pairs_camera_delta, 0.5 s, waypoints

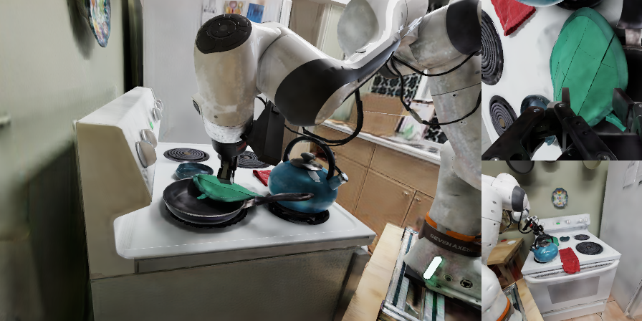R -21 24 574, 0 53 85, -19 83 -52, 48. Camera 320, 13 -94 -32

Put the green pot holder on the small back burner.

position x=-8 y=+17 z=-4 rotation rx=-0.1 ry=+0.1 rz=+0.1 grip=-1
